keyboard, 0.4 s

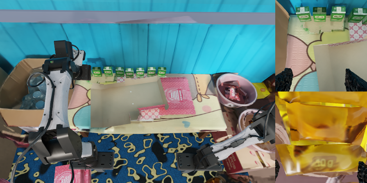R 650 804 263, -5 100 -2, 90 3 -42, 94. L -252 590 487, 0 82 57, 100 0 -1, 64. Camera 854, 1 83 55, 100 -1 0

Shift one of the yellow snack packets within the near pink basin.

L> x1
